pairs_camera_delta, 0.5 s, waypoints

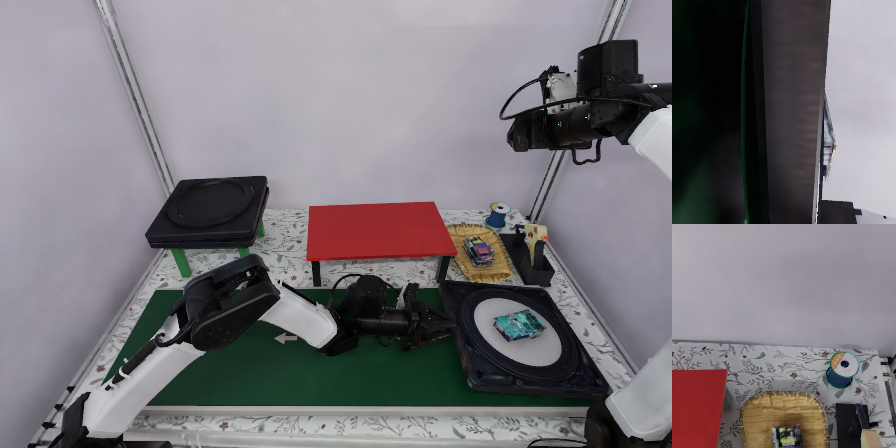R 385 -172 672, -1 -10 99, 100 -4 0, 78. L 225 206 690, 100 7 4, 9 -82 -57, 21. Camera 667, -2 -80 -60

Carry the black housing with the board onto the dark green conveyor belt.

R: position x=+0 y=+0 z=+0 | L: position x=+5 y=+0 z=+4 rotation rx=+1.3 ry=-0.6 rz=-0.9 grip=-21
